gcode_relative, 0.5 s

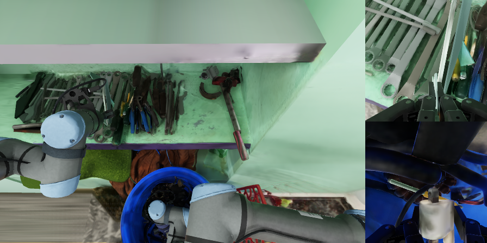R 138 66 -463, -29 -16 -95, 40 -92 3, 45. L 496 307 140, 57 17 -81, 39 -92 9, 3. Camera 148 2 756, 48 1 -87, 4 -100 0

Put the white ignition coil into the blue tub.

T1 G91 G1 X0.1 Y-0.4 Z-6.3 A0.0 B0.0 C0.0 S60.0
T2 G91 G1 X0.0 Y0.0 Z0.0 A0.0 B0.0 C0.0 S0.3
